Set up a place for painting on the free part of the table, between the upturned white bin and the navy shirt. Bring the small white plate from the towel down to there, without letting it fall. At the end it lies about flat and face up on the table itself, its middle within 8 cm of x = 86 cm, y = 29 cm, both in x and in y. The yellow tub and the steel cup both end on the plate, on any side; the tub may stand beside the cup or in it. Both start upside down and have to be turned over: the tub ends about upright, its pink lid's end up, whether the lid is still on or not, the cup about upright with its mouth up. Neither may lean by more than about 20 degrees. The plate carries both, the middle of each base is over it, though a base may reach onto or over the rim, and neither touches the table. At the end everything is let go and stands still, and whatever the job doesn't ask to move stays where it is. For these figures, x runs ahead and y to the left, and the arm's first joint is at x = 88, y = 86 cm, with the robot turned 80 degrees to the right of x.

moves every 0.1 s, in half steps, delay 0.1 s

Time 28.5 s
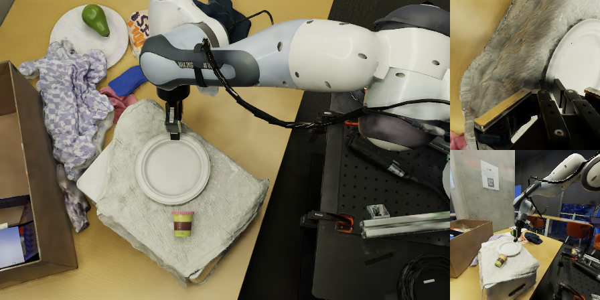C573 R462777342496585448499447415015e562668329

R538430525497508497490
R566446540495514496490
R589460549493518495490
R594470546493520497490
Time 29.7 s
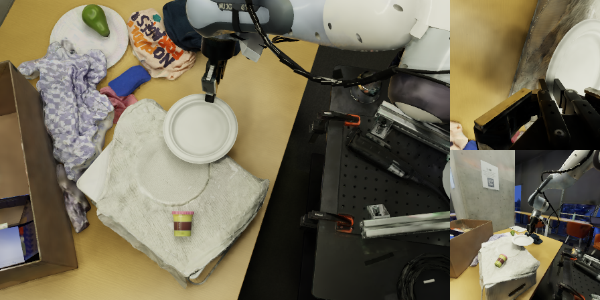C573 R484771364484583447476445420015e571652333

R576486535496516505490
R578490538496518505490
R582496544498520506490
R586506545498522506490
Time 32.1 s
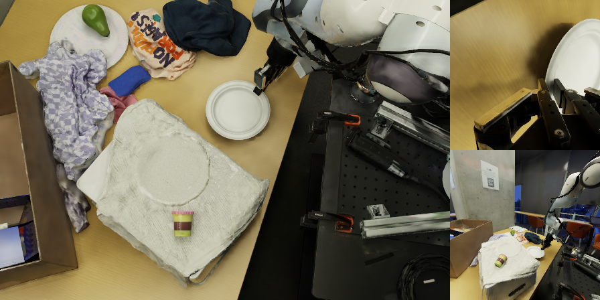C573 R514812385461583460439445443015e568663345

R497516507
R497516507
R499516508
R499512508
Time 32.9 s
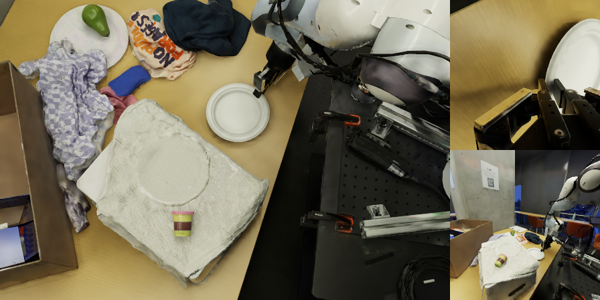C573 R514816386461583461439445443015e567667346

R499496504
R499496502
R500494500
R500494500
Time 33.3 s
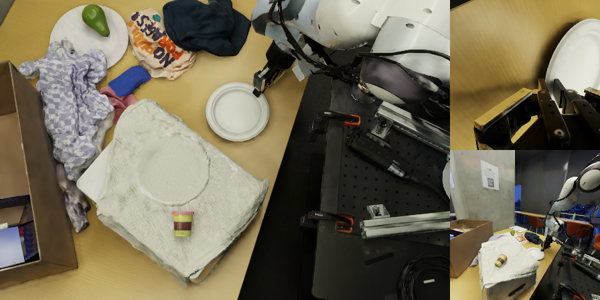C573 R514816387461583462440445442015e567667346

R501494498
R501494498
R501494498
R501494498
R501496498
R503498497
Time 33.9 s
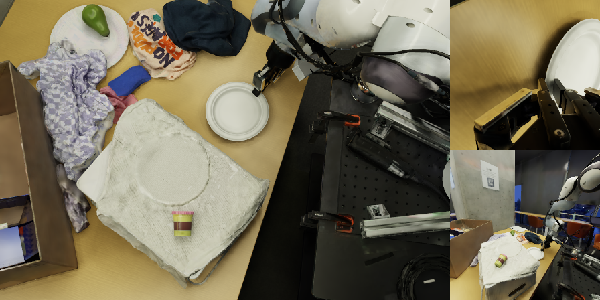C573 R513816387460583462441445441015e567667346

R503498497
R505500498
R505500498
R503500497
hold
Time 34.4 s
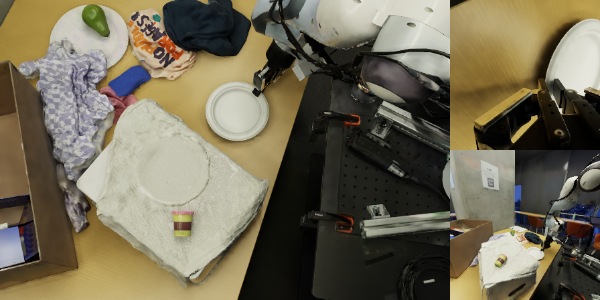C573 R514816387460583462441445442015e567667346

hold
hold
hold
R500500500500502500514
R500500500500502500505
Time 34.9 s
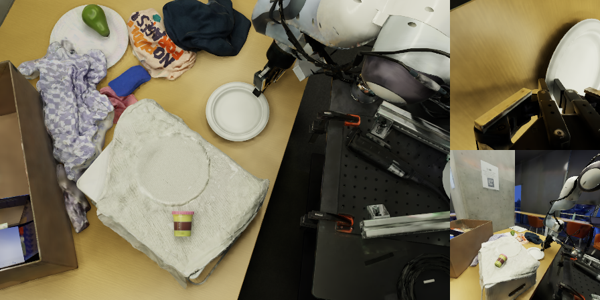C573 R514816386460583462440445442015e567666346

R500500500500500500505
hold
hold
hold
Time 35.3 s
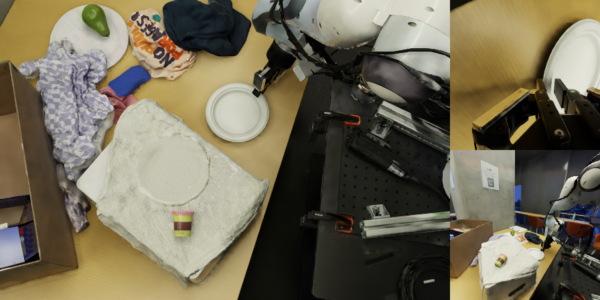C573 R514815386460583462440445442019e567666346

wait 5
R504486506
R511474511498500499500
R512444509497500492500
R514418503495500485500
R505392482491500473500
R493372461487502465500
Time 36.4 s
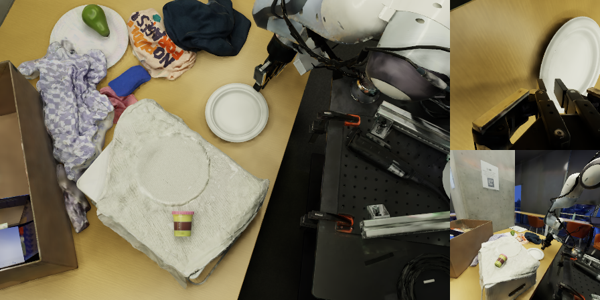C573 R514810389462584462439446442019e569662345

R481364437487502456500
R476364422486504452500
R473376408487506450511
R470390403487510450511
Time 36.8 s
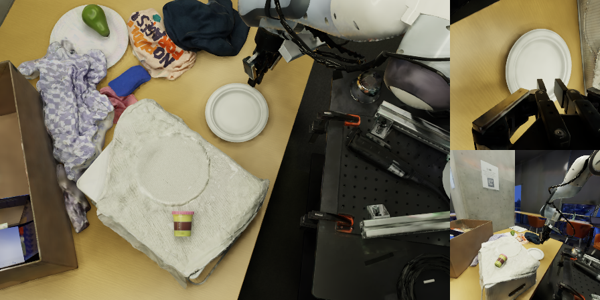C573 R509790382477587457430455444021e572652337

R465402399487512450521
R462412398487514450512
R464428407487516455525
R467440419488516459516
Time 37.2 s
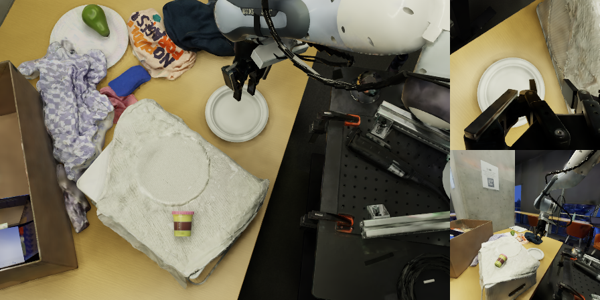C573 R502775365492587452420465451041e574646328

R472450427489514462513
R485466454492510469506
R482474452492512469511
R476482444491512469511
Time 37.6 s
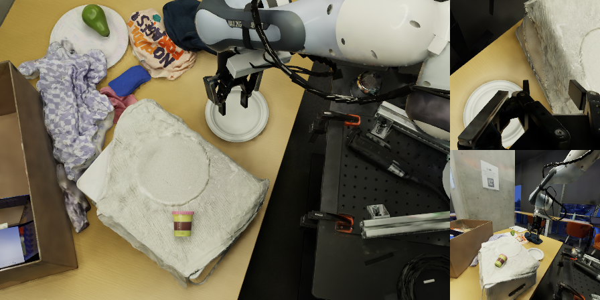C573 R496767354499585447413472459057e574646325

R470486433489514468509
R459496422489514468506
R454504418486516469506
R449510414485518471505
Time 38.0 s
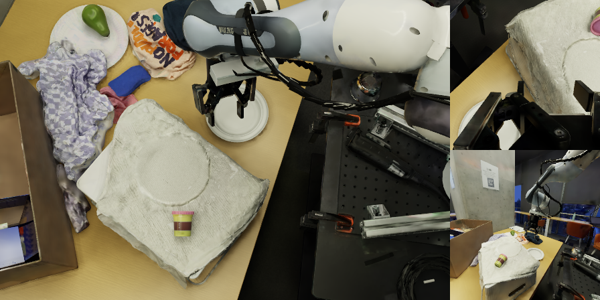C573 R491763344503581441408479466071e573647323

R447512414483520472500
R447514414481520471500
R447512414480520473500
R459512438485516477500
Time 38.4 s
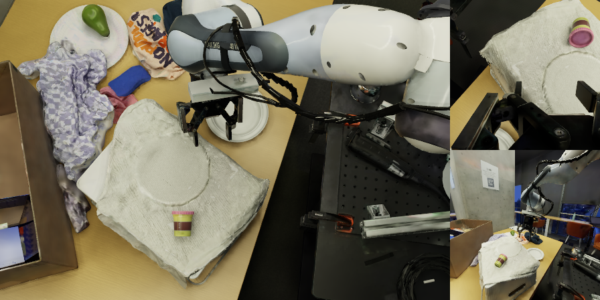C573 R484763331504575434404484477073e570651322

R459510438483516478500
R457508432481518478500
R454508423477518476500
R464510442483512478500
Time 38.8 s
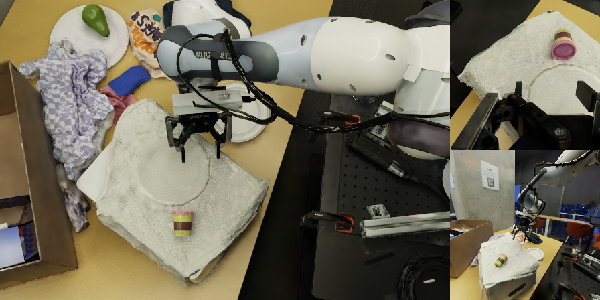C573 R477763319501568427401489488073e567655321

R471514446484512481500
R473516451484512481500
R478516451483512483500
R481516454483510483500
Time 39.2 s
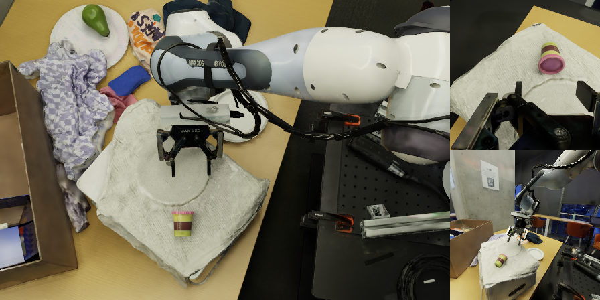C573 R472764311499563423400492495073e565658321

R483516461487508484500
R487516467489506485500
R491516473490506486500
R492516476490506486500
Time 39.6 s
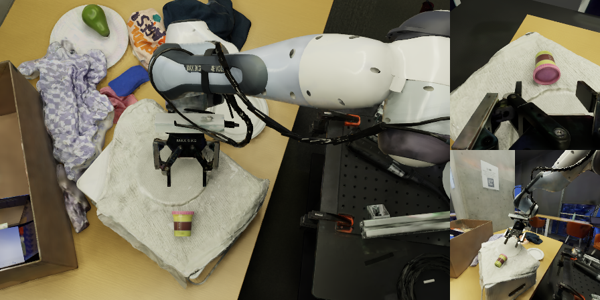C573 R471765306498559420400495499073e564660320

R493518478490506488500
R493518478490504488500
R495520479492504488500
R497518484493502489500
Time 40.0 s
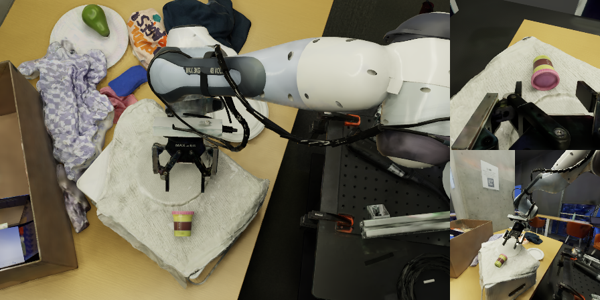C573 R470766304496557418400496502073e564661320

R498514489496502488500
R498512493496502488500
R498510495497502490500
R498510495497500490500
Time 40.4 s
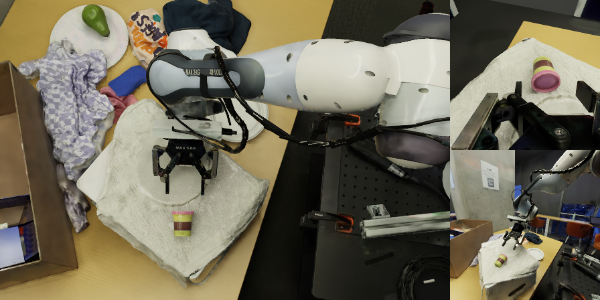C573 R470766303496556417400497502073e564661320

R498512495497500490500
R498510495497500492500
R500508496498498495500
R499506497
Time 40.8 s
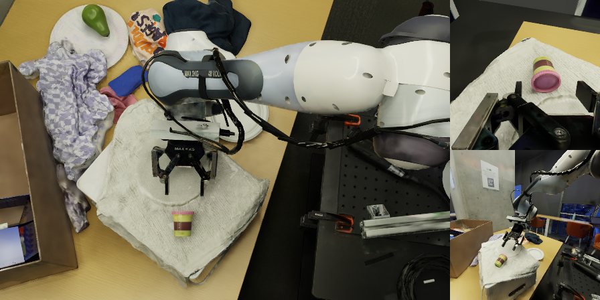C573 R470767303497556417400500503073e563662320

hold
hold
R501496503
R501496503
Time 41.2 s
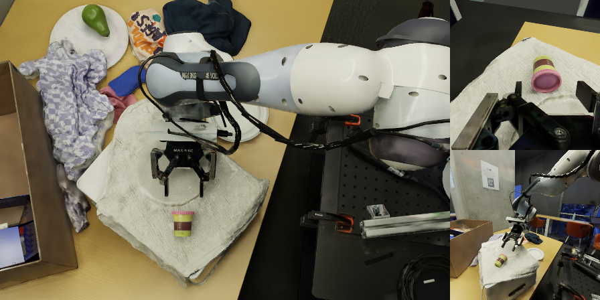C573 R469768302499555417400501502073e562664321

R502496501
hold
hold
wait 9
R504500500
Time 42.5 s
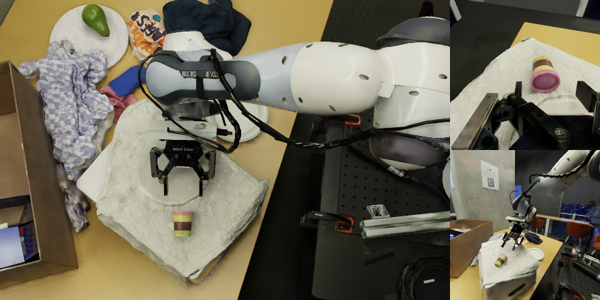C573 R469767303498555417400500502073e562664321

R504502500
R504502500
R504502500
hold
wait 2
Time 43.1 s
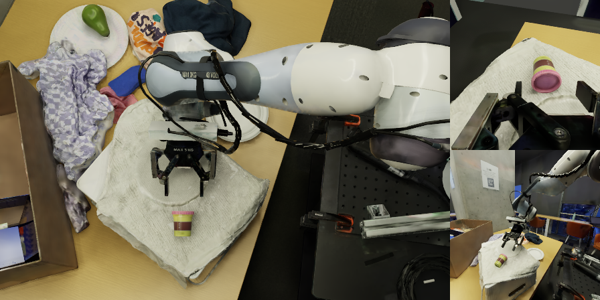C573 R470768302499555417400501502073e562664320

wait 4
R497510490
R495518479500498500500
R491530467
R488540457500496500500
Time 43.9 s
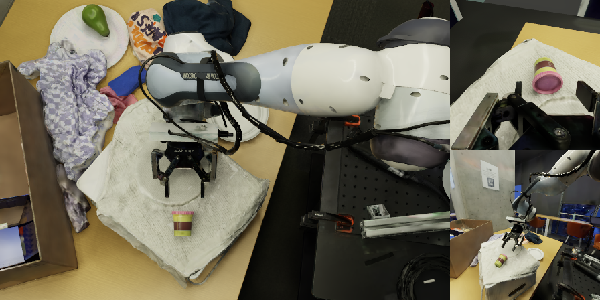C573 R470768301499555417400501502073e562664320

R485550456
R481556459
R479554466
R476548472
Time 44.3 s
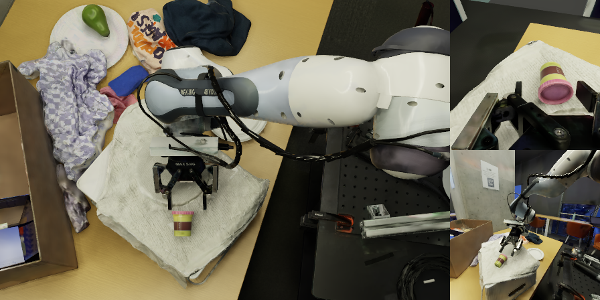C573 R471772295502555416400503499073e562665317

R474536484
R473528492
R473520498
R472518500
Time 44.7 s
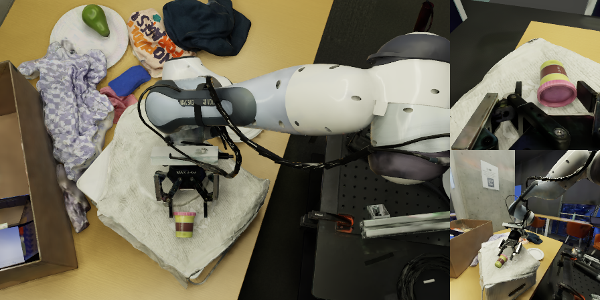C573 R472775292503555417400503499073e561667316

R475516499
R475516499
R479516499
R485512501
